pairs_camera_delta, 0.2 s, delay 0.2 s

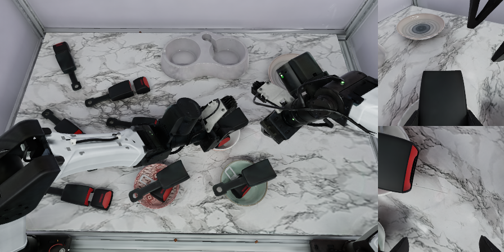R 221 -9 663, -14 18 97, 75 -62 22, 71. L 98 -7 690, 80 -17 58, 46 79 -40, 48. Camera 720, -1 -44 -90

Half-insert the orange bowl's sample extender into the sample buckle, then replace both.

R: position x=-3 y=+4 z=-9 rotation rx=-0.6 ry=-1.8 rz=-0.4 grip=+1 | L: position x=+6 y=-12 z=+0 rotation rx=+1.4 ry=+0.2 rz=-3.5 grip=-44
